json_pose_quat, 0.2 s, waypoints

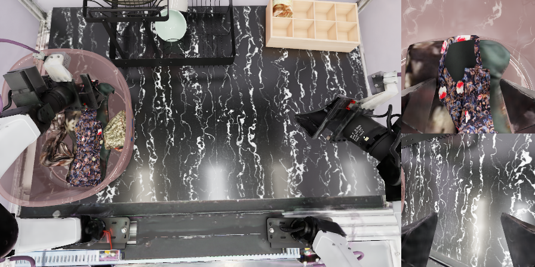R 299 -270 207, 72 42 -56, 12 -86 -49, 87. L 406 354 48, 66 -15 -73, -4 -98 17, 87. Camera 155 8 718, 19 -2 -98, 0 -100 2
{"right": {"position": [0.299, -0.270, 0.207], "rotation": [0.257, -0.882, 0.048, -0.392], "gripper": 0.087}, "left": {"position": [0.406, 0.354, 0.048], "rotation": [0.087, 0.931, 0.013, 0.356], "gripper": 0.087}}

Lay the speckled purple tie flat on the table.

{"left": {"position": [0.396, 0.354, 0.039], "rotation": [0.086, 0.940, 0.022, 0.330]}}
